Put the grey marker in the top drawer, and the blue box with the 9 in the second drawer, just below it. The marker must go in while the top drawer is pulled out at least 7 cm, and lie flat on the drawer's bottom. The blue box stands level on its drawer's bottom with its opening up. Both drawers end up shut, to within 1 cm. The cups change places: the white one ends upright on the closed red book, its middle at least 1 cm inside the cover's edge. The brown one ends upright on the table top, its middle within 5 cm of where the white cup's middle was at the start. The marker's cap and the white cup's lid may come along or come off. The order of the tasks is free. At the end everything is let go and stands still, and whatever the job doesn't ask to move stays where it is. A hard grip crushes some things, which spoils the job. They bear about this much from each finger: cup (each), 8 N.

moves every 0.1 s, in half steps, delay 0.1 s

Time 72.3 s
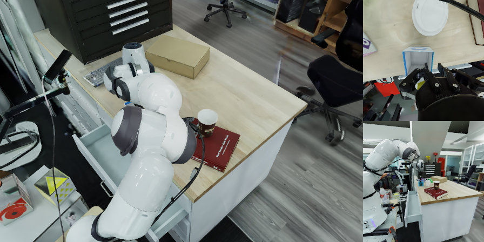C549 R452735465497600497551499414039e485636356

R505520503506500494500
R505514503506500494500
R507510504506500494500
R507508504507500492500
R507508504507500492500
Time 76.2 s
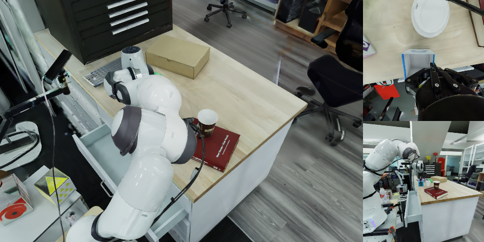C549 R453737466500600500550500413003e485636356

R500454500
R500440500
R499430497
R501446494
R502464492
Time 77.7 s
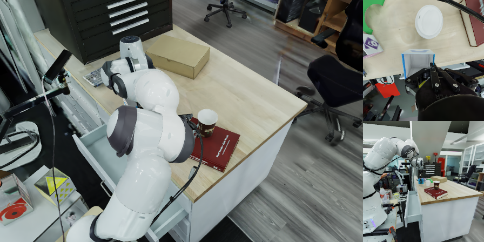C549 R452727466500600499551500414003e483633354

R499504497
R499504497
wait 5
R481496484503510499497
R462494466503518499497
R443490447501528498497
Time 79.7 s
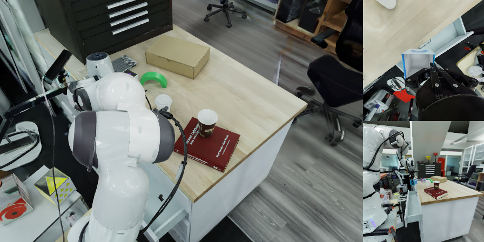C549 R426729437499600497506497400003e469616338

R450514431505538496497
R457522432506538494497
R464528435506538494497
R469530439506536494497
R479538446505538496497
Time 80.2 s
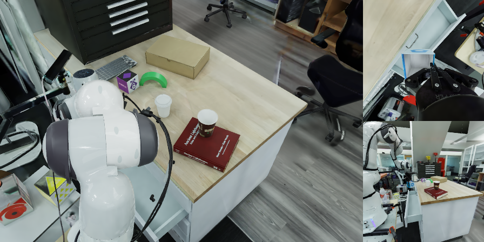C549 R419736422501600496482496402003e462611331

R486544450507540497497
R488536465505534499497
R500542469507536500497
R508546475507538500497
R507538484507534500497
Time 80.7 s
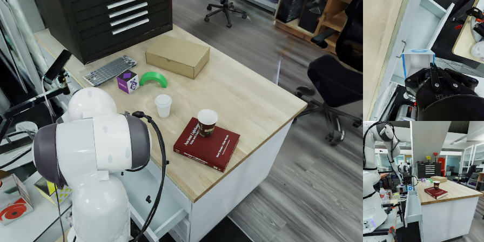C549 R421748410502600495458496409003e460610328

R515544486507534500497
R521546492508534498497
R519544495508530498497
R522552494507530500497
R521558496506532501497
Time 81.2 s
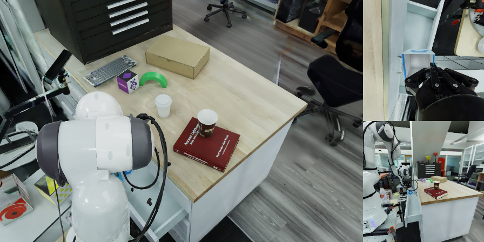C549 R430757404502600497438499422003e461610330

R517560499505530503497
R513570498504528505497
R510580499503528507497
R511588497503528507497
R496570502503518507497
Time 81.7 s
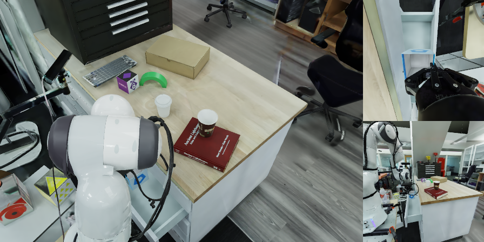C549 R441768401503600499422502438003e465613334

R494576506501516505497
R495582509501514505497
R497584510502514504497
R495598513501512505497
R491608518501508503497
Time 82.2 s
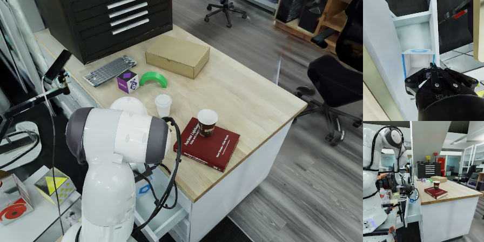C549 R446780398501600500414501448003e468619344

R488604523
R485612526
R484614528
R484610528
R484604523
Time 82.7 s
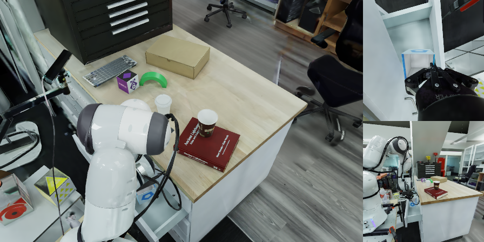C549 R447794398500600500412500452003e467629356

R485594521
R486582520
R487570518
R487562513
R487556511
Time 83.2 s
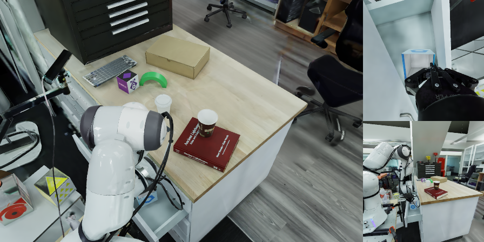C549 R447804400499600500412499452003e464638364

R488552509
R488550509
R488550509
R488550509
R487546506
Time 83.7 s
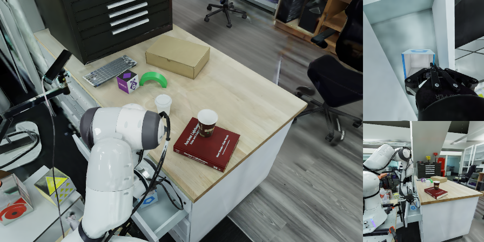C549 R447808400500600500412500452003e462641366

R487540506
R487536506501494498497
R487532506501494498497
R488532505499494497497
R488532505499494497497
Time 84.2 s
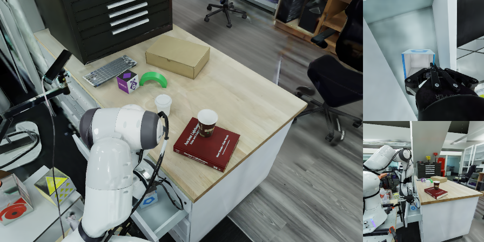C549 R447809401499600501412500452003e461643367

R489530503498494499497
R493524503
R499514502
R502504501
R503494499
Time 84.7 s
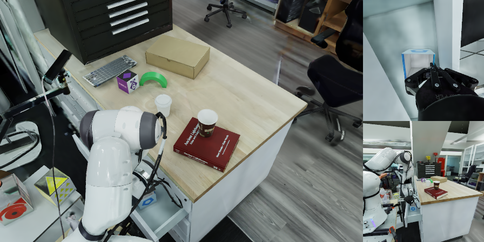C549 R445814401500600500414500449003e459647370

R503490499
R503492499
R503492499
R503492499
R503492499
R503492499
R503492499
R501492498
R499492497
R498494496
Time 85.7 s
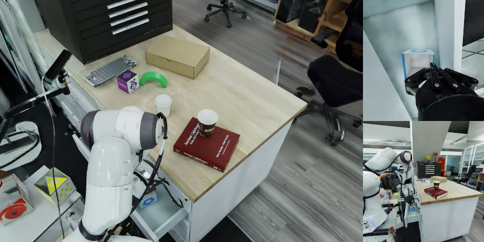C549 R446813402500600500413500450003e460647370

R497496493
R496496491
R499498490
R500498493
R500498496
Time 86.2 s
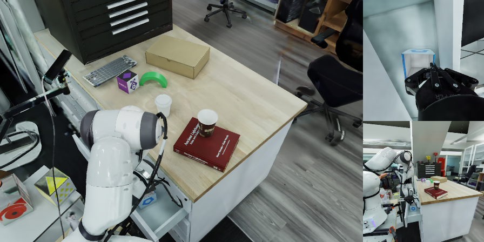C549 R445813401500600500413500450003e460646369

hold
hold
hold
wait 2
R500500500500500500514
R500500500500500500511
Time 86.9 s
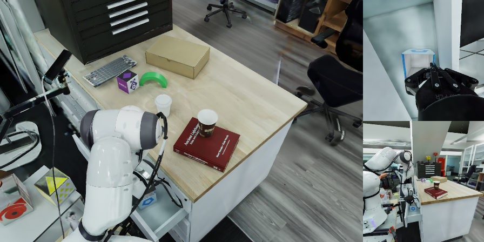C549 R445813401500600500413500450003e460646369

R500488500500500500511
R500476500
R499444502501496498500
R495418504502492497500
R486408512502480492500
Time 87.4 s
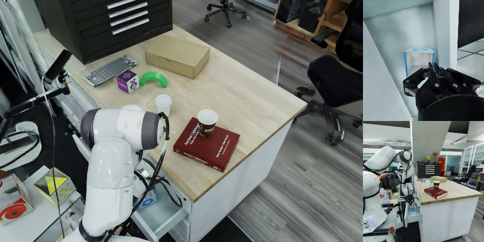C549 R445808402500600500415500448014e461642366

R474410520503470488500
R462422524502460485500
R451436527502454485500
R440454523501452487500
R434468521501450487500
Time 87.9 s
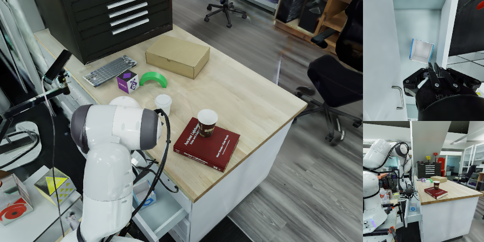C549 R439793406509600503432509428014e460631358

R422484514500450488530
R413496513502448489530
R405510511501450491528
R401520511500452493514
R416526513499462495500
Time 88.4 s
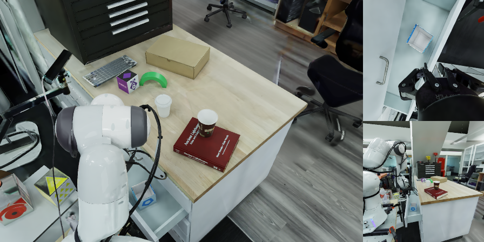C549 R425790404515599506459511409044e453629356

R413538509498464496500
R409552504497464498500
R407560503496464500500
R401572502494460499500
R398578502494456499500
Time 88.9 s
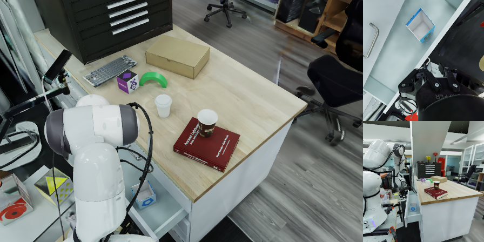C549 R412792402517598508483511402044e447631358

R417570507494466499500
R426574512494464499540
R434576517492458498540
R455582529492452498540
R471586536491450495529
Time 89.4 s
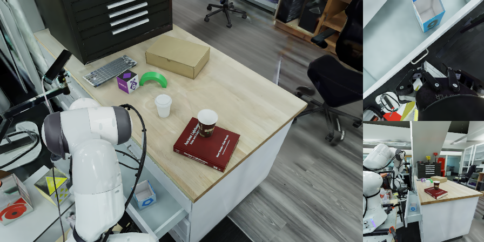C549 R402800401518598508511506401073e442639363

R493590547492450493515
R508592553492450493500
R515584553496456491500
R517578550499462490500
R519562546502472489500
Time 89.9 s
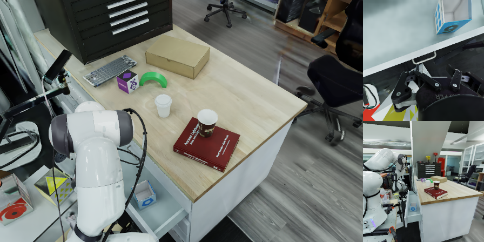C549 R406809408522597511541500409088e441647368

R519550546503478490500
R521540547506482490500
R521534550506484490500
R538532562513486482500
R549532574518488478500
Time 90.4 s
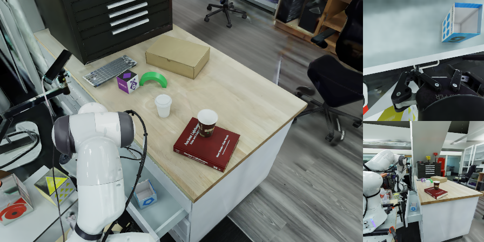C549 R412811413527595515552499415088e440650369

R560532587524488472500
R568530594527488470500
R555530584525492473500
R556528587527492474500
R556528587528490472500
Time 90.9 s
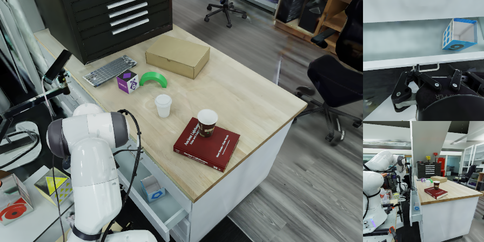C549 R424811424541587529560499420088e436652369

R547530577526492476500
R552530580527490474500
R555530584528488472500
R545530573525490478500
R540530570520494482500
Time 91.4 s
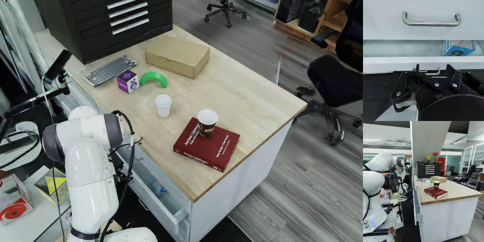C549 R435811434552574544566498425088e432656370

R536530565517494487500
R524530554514496492500
R521530550510496494500
R521530547509498496500
R518530543508498498500
